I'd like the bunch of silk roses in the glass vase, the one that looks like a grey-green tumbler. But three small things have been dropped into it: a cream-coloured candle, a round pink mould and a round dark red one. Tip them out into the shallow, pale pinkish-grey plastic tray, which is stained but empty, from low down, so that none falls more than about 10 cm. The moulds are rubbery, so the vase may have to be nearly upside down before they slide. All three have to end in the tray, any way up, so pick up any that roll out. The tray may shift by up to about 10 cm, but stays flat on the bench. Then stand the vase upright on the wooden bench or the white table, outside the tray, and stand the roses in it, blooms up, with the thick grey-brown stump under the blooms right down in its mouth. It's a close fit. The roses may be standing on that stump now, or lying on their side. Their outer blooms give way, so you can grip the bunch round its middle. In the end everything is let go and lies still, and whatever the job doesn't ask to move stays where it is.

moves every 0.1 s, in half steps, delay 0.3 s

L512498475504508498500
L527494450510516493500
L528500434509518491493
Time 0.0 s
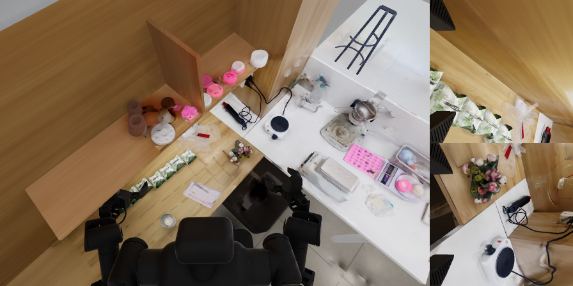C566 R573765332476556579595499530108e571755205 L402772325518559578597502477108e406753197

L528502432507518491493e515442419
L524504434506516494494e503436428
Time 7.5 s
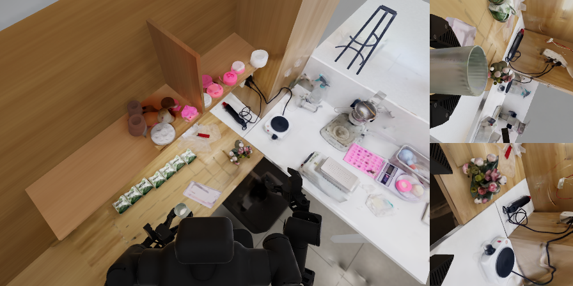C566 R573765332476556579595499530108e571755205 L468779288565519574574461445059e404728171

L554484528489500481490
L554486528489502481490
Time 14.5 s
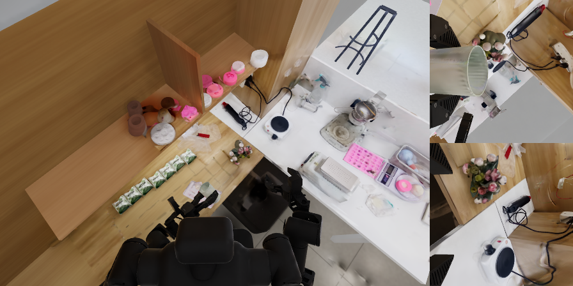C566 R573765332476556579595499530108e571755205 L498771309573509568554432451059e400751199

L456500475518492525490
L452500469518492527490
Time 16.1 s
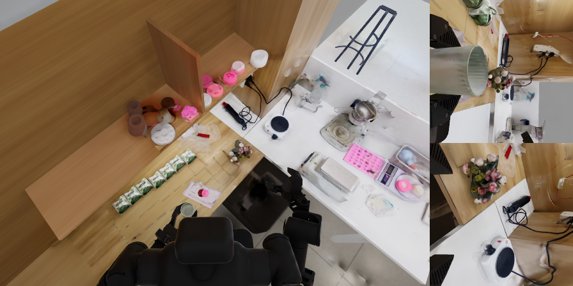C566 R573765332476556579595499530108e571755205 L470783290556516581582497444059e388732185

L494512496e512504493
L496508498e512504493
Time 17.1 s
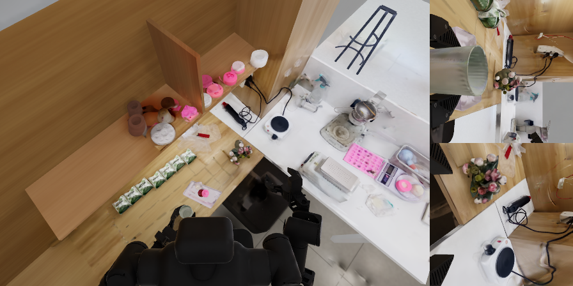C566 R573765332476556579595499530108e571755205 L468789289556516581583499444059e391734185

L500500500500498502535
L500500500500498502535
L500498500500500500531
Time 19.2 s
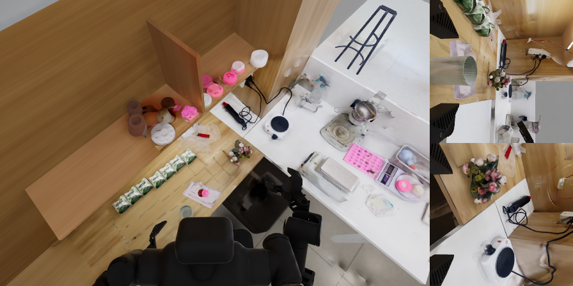C566 R573765332476556579595499530108e571755205 L454774269556516582583500444092e381710179

R477506516499486488500
R463510523499478482500
R456512527499472478500
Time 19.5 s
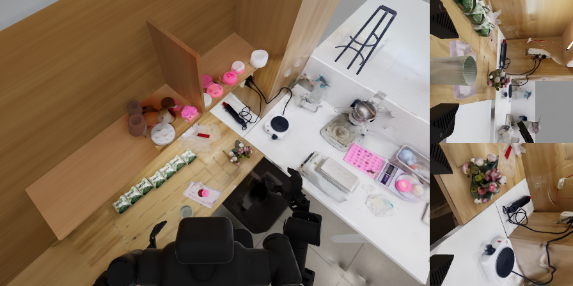C566 R573765332475556579595498531108e571754205 L454774269556516582583500444092e381710178

R452512531500470474500e581472535
R450512531500470474500e579470545
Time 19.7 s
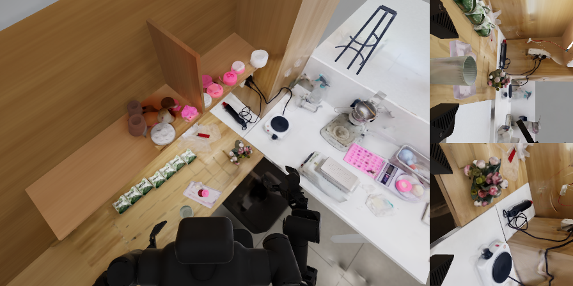C566 R570765334474558577593494537108e576753207 L454774269556516582583500444092e381710178

R448514530498468474500
R450512533500468474500
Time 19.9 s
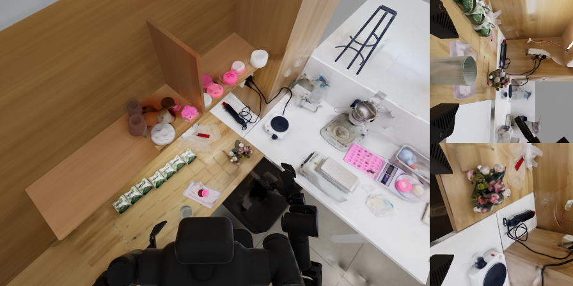C566 R566766337471560574588486546108e583751210 L454774269556516582583500444092e381710178

R450510533500468474500
R450512533498468474500
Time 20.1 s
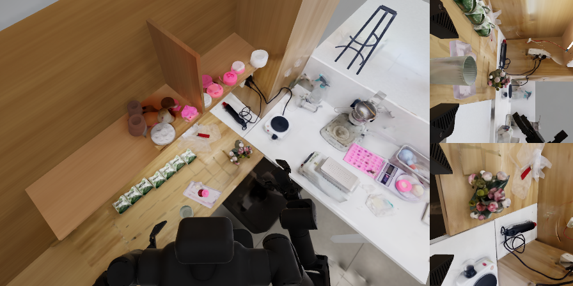C566 R561768339469563571581478555108e590748214 L454774269556516582583500444092e381710178

R450510533500468474500
R452510533500468474500
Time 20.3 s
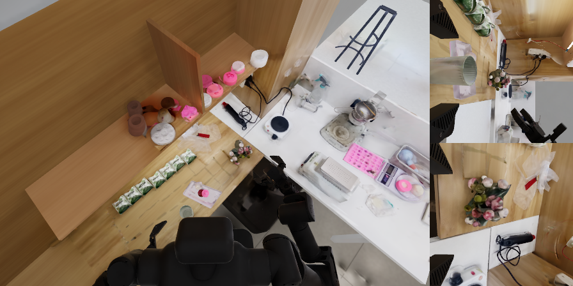C566 R556769343467566567572471564108e597745221 L454774269556516582583500444092e381710178

R452510531500468474500
R456508533500472476500
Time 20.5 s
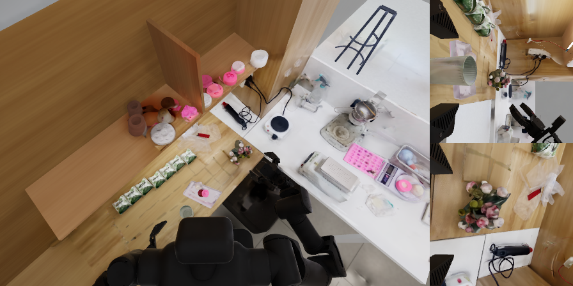C566 R551770346466570563561466571108e603741229 L454774269556516582583500444092e381710178

R471504522501482484500
R477502518501482484500
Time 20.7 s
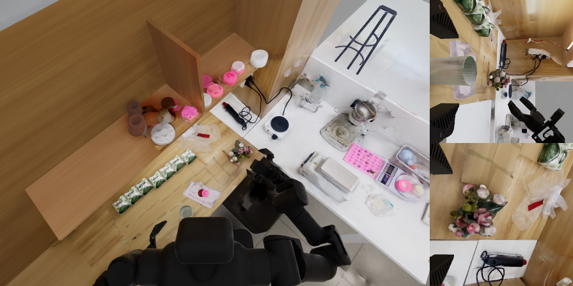C566 R546772349465573559549461578108e606737238 L454774269556516582583500444092e381710178

R477504516501478482500
R481502517503480484500
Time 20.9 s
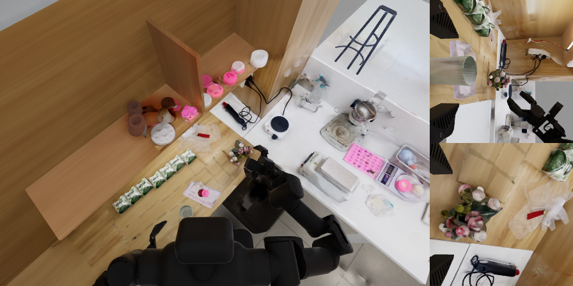C566 R542773352466576556539457581108e608734245 L454774269556516582583500444092e381710178

R487504513505478482500
R489506511505472478500
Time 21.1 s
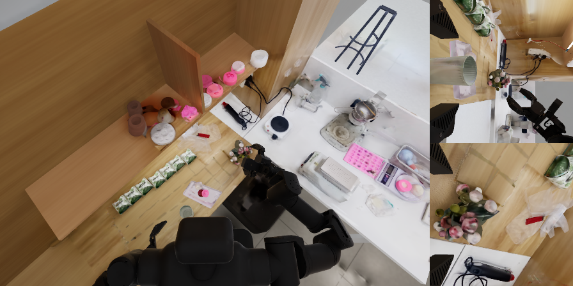C566 R540773353466577554534456583108e608732249 L454774269556516582583500444092e381710178

R494504506504470476500
R502502504506470476500
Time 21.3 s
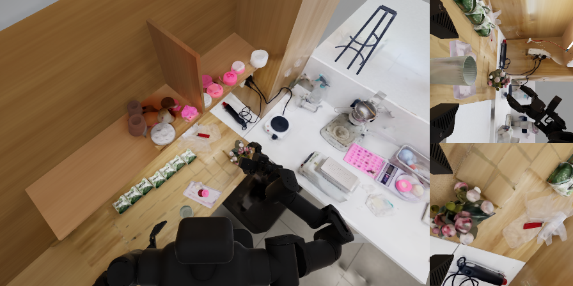C566 R537774355467579552522453585108e609729253 L454774269556516582583500444092e381710178

R504502504509468477500
R506504502509470477500
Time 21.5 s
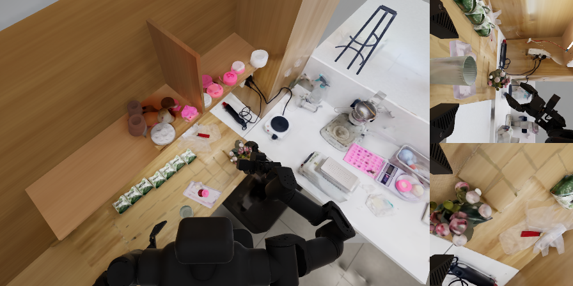C566 R536774355468581550508450586108e610726256 L454774269556516582583500444092e381710178

R506504502506470476500
R504504502506470476500
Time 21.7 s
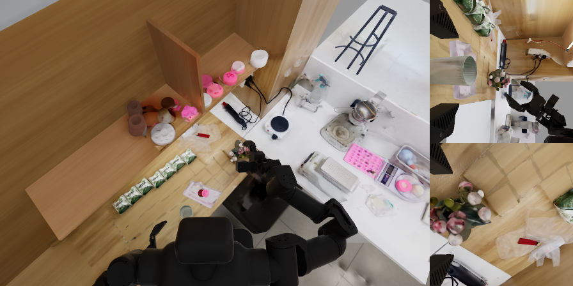C566 R535774355469582548494447585108e611723258 L454774269556516582583500444092e381710178

R506502504509470477500
R506504502507470478500
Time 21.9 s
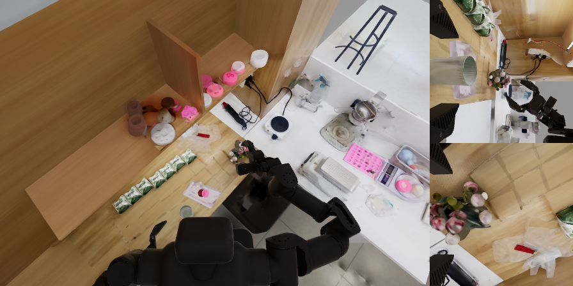C566 R536775355471583547480446582108e612721258 L454774269556516582583500444092e381710178

R506504504506470476500
R504502504509470477500
